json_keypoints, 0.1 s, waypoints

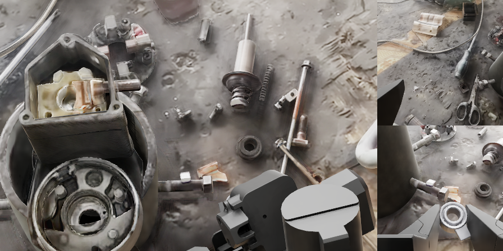R 451 -77 76, 61 47 -64, 58 -81 -4, 19. L 350 281 270, 75 -3 -66, -3 -100 1, 85. Camera 194 -62 1005, 34 4 -94, 12 -99 0
{"right": {"points": [378.0, -132.9, 152.8, 440.1, -61.1, 76.9, 462.6, -92.7, 75.3]}, "left": {"points": [259.9, 284.1, 349.3, 348.3, 228.1, 270.5, 351.6, 333.0, 269.7]}}

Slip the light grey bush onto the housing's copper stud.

{"right": {"points": [377.0, -133.7, 170.9, 448.0, -66.2, 100.9, 458.4, -83.1, 98.1]}, "left": {"points": [259.9, 284.1, 349.3, 348.3, 228.2, 270.6, 351.7, 333.0, 269.8]}}
